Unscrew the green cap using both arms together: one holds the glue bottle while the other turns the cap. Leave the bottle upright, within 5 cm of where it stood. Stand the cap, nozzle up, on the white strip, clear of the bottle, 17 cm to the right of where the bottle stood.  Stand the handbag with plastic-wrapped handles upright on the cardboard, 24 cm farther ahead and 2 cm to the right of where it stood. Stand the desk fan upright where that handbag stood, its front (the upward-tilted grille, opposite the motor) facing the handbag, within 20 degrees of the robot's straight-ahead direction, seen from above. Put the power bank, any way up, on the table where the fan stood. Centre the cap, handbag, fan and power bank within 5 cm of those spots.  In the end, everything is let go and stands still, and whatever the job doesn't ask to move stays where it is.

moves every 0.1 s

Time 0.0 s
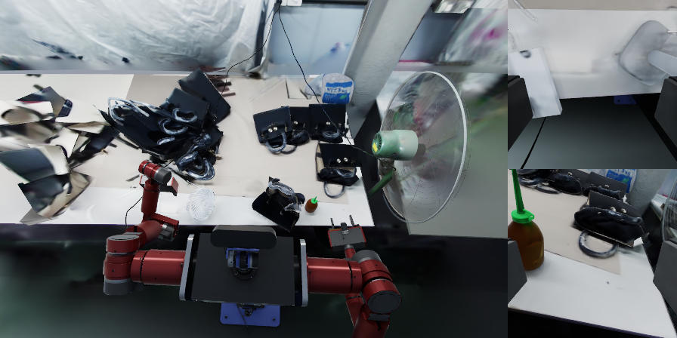C562 R603810346502537593595472509078e598777213 L390807374502600502600498494078e384786329

R500499502e501502502
R498497508501501503500e502507506
R495493516502501506500e504514513
R492490524503501509500e506520521
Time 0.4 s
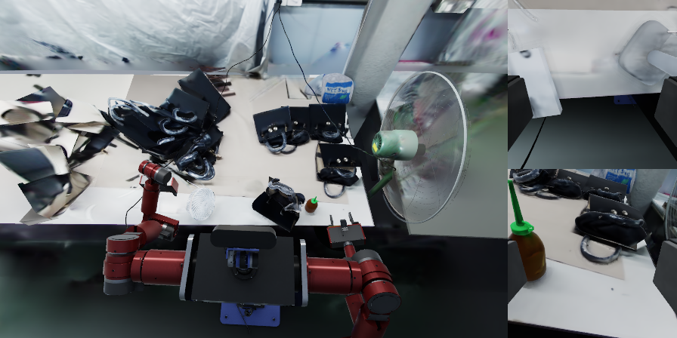C562 R601808350501535594597478507078e600781217 L390807374502600502600498494078e384786329

R488486530503501511500e508524528
R483484534502500512500e510527535
R475481537502498514500e511528542
R468479538502495514500e512527548
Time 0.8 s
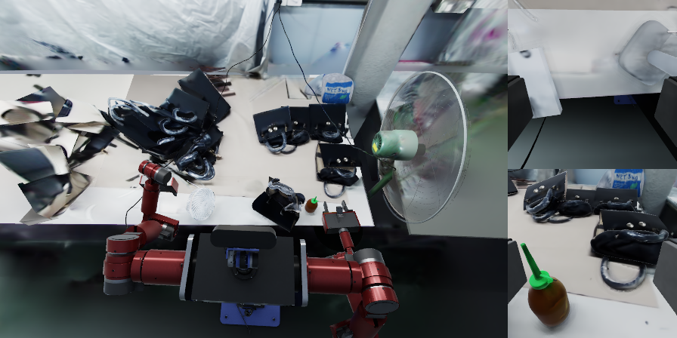C562 R593802365493533594600499508078e605792233 L390807374502600502600498494078e384786329

R462477537500493513500e513525554
R456475534498490512500e514521560
R451473529498487510500e514516563
R449474522496485506500e514509565
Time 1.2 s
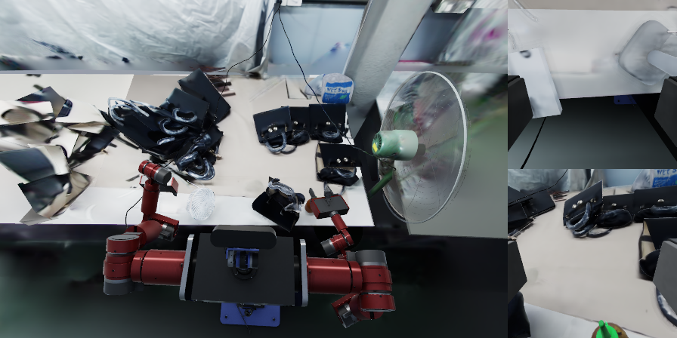C562 R573794378471535589595517524078e611800258 L390807374502600502600498494078e384786329

R448476514495484502500e514503567
R451478507495483499500e513496565
R457483500494483496500e513490562
R465487495495484492500e513485559
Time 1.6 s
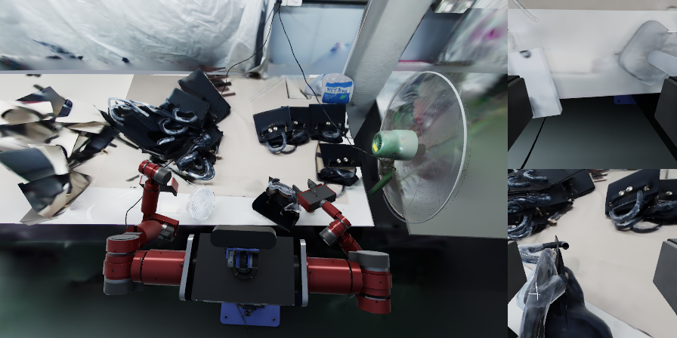C562 R554788380452544576588520544078e617799282 L390807374502600502600498494078e384786329

R473491491495485489500e512481554
R482495489495486487500e511478549
R491497489496488487500e510476543
R498499490497491487500e509477535
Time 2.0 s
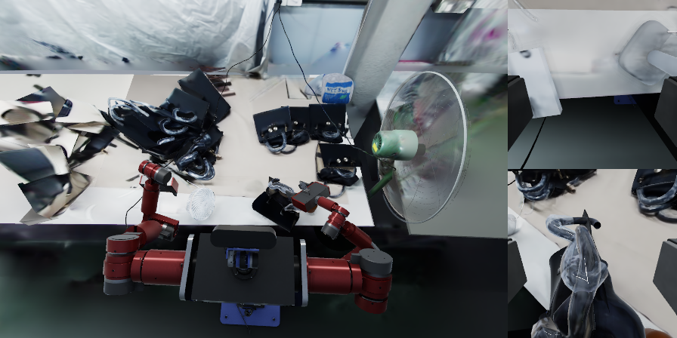C562 R545788374448562558578509561078e623789304 L390807374502600502600498494078e384786329

R502500492497493487500e507478530
R504500494498494489500e505481523
R505499496499496493500e504487515
R503500498499498496500e503492508
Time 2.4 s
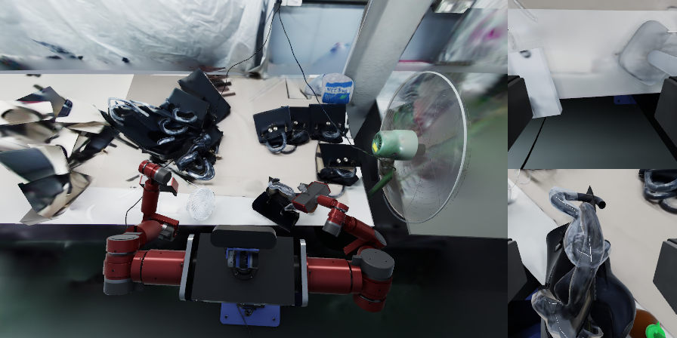C562 R546788371452572551574501567078e625782313 L390807374502600502600498494078e384786329

Re501497504
hold
hold
hold
hold
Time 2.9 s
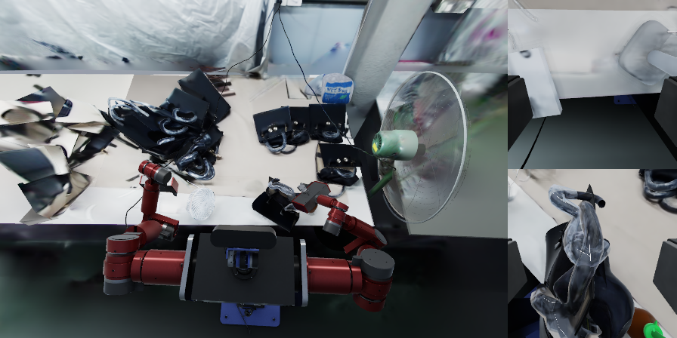C562 R546788371453572551574500567078e625781313 L390807374502600502600498494078e384786329

R498505503500500500488
R495509505501500500488
R495511505
R495512505
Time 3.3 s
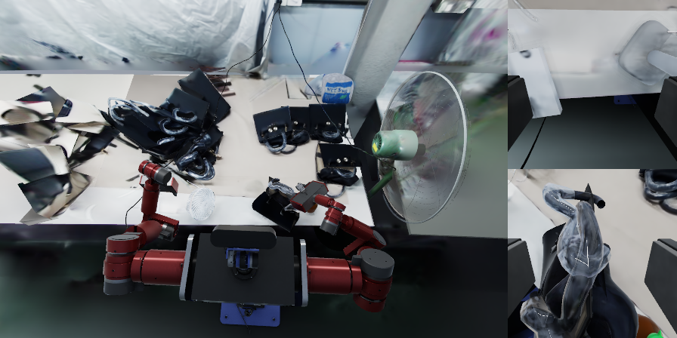C562 R544792373453571552574500567067e625782312 L390807374502600502600498494078e384786329

R494512506e502497502
R495509504e504495504
R498508504
R496510505
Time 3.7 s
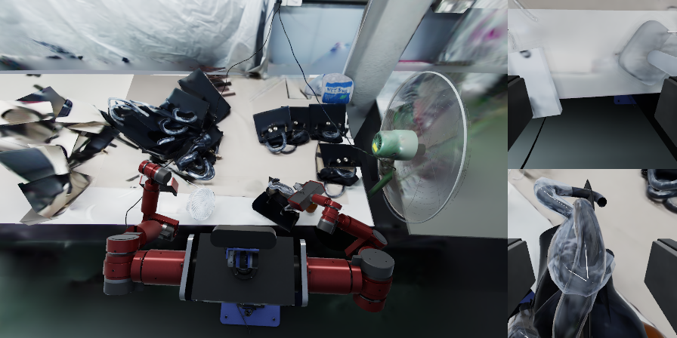C562 R543795375453571552574500567067e626782313 L390807374502600502600498494078e384786329

R494512506
R494511506
R495510505e502495504
R496509504e503494505
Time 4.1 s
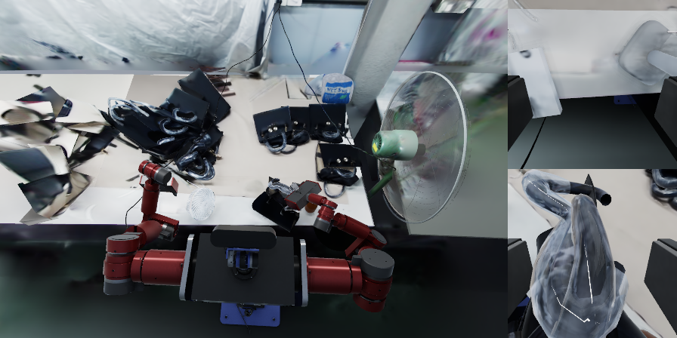C562 R540800378453571552574500568067e625782313 L390807374502600502600498494078e384786329

R500504502500500499460
R500501500500500499460
R500500500500500500460
R500500500500500500462
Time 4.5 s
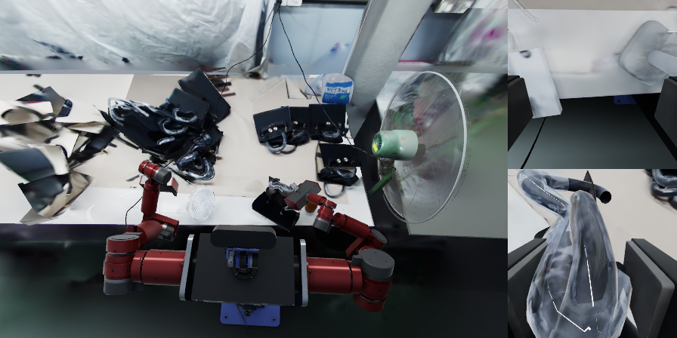C562 R540801378453572551574500567039e625781314 L390807374502600502600498494078e384786329

R500500500500500500462
R500500500500500500462
R502485514
R504470529
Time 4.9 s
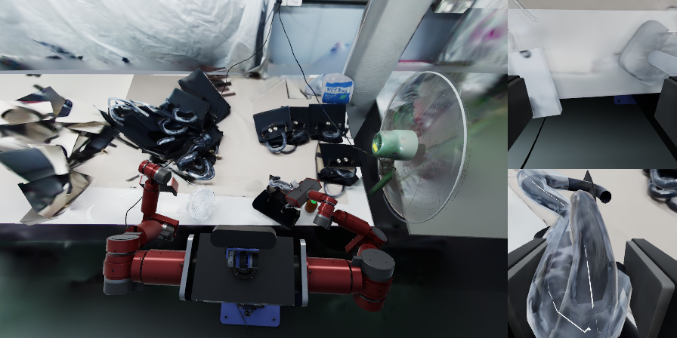C562 R540799380453573551574500568039e625780315 L390807374502600502600498494078e384786329

R502477520
R501492506
hold
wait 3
R500500504500501500490e498500502
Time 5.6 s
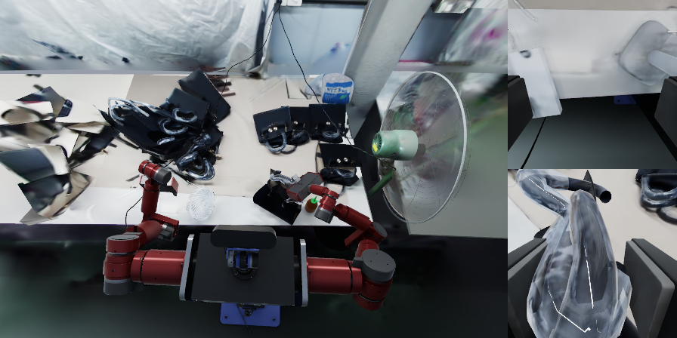C562 R541794386454572552574500567039e624776320 L390807374502600502600498494078e384786329

R500500515500504500490e493499505
R501500529500508501490e488498509
R502500540500511502490e483497511
R504500547500514501490e479495514
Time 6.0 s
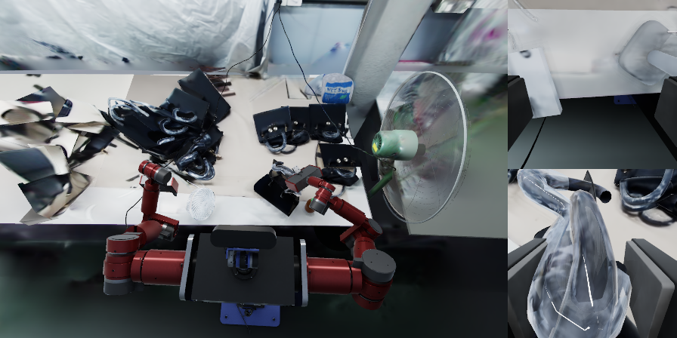C562 R543794400461571558583501556039e619775324 L390807374502600502600498494078e384786329

R505500550500515501490e475493516
R505500550500514501490e474493515
R507501546499514501490e473491514
R507502541499514501490e474491513
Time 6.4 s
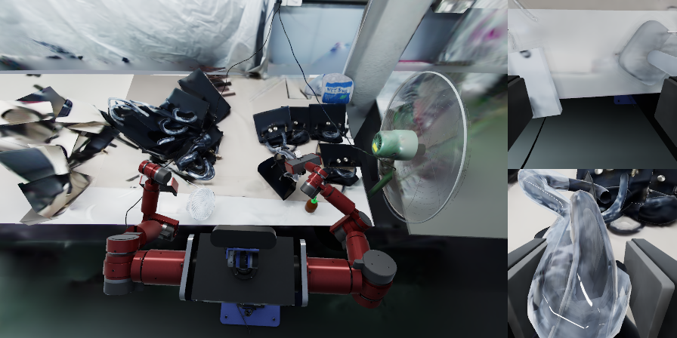C562 R547795419472571564592502538039e610772330 L390807374502600502600498494078e384786329

R507502535500512500490e476491511
R506502526500510499490e480492509
R504502518499507499490e484493506
R501500510499504500490e490496504
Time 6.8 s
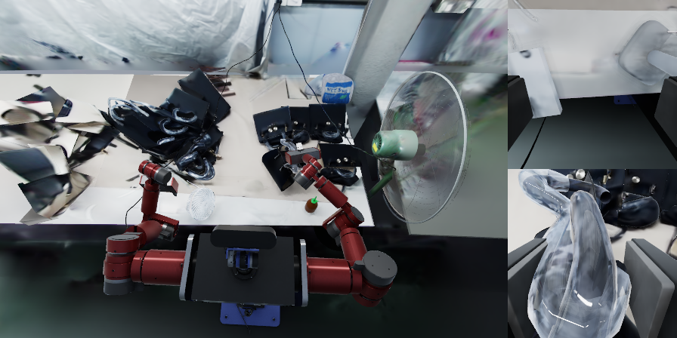C562 R551796432484572567597501523039e601769334 L390807374502600502600498494078e384786329

R500499504e497498501
hold
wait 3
R500501500
R500502500
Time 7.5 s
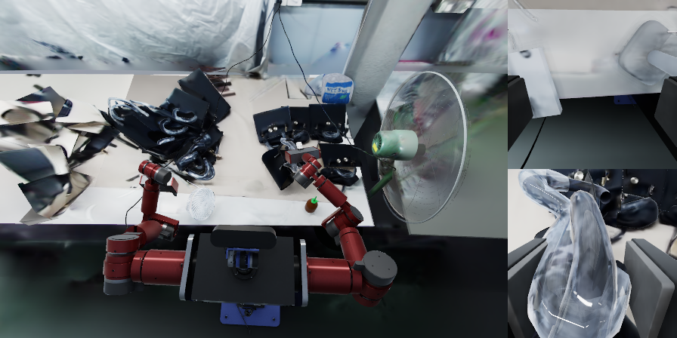C562 R551796433484572567598501522039e600768334 L390807374502600502600498494078e384786329

R500503500
R500503500
R500503499e494507496
R500503499e494508496
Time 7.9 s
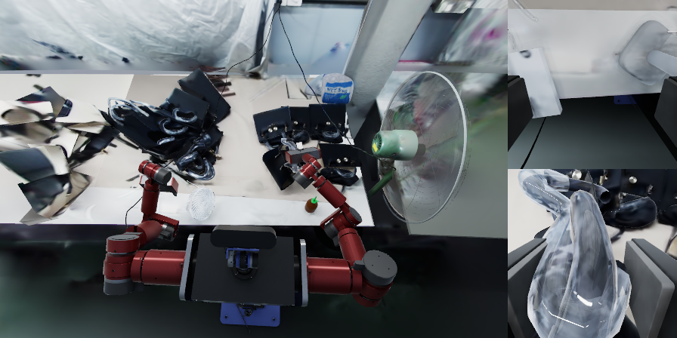C562 R552796433485572568598501521039e599769333 L390807374502600502600498494078e384786329

R497503499
R499502500
R500503500
R500503500
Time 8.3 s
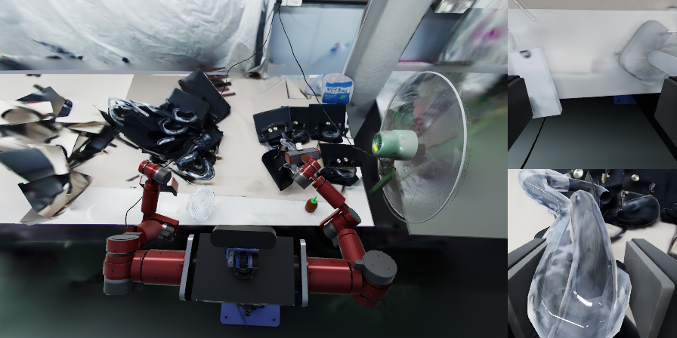C562 R551798432484572567598502521039e598770333 L390807374502600502600498494078e384786329

R500503500
R500503500
R500503499e496506496
R500502499e496506496
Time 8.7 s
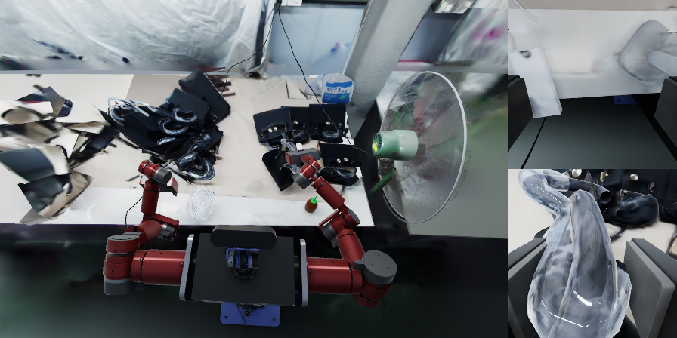C562 R551798433484572568598501521039e598771332 L390807374502600502600498494078e384786329

R498503499501499500490
R499503500
R500503500
R500503500
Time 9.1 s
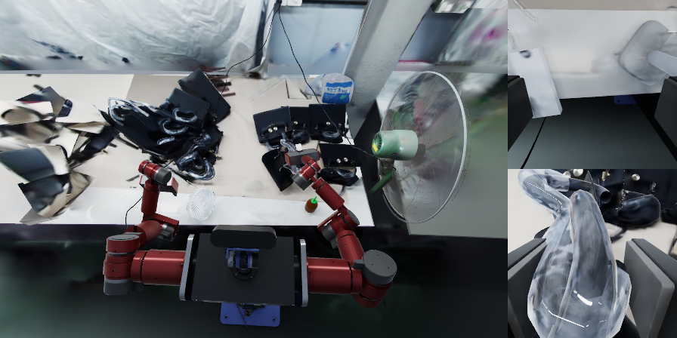C562 R551799433484571568598501522039e597772332 L390807374502600502600498494078e384786329

R500503499
R500503499
R500502500
R500502500
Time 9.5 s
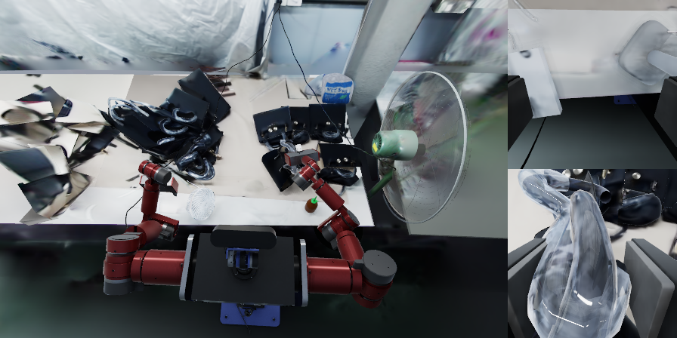C562 R551800432484571568598501522039e597773331 L390807374502600502600498494078e384786329

R500503500
R500503500
R500500500
hold
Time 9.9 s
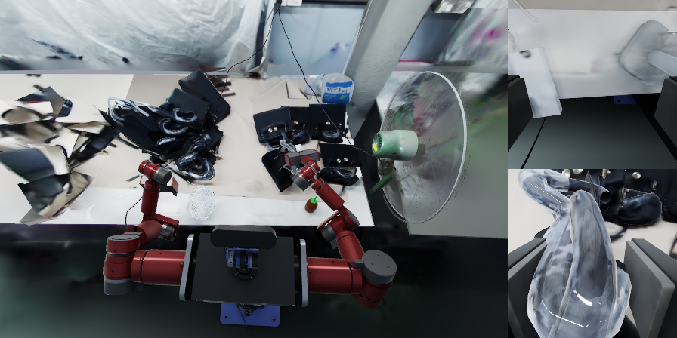C562 R551801432484571568598501522039e597773331 L390807374502600502600498494078e384786329

hold
hold
R500501500500500500518
R500501500500500500518
R500500500500500500512
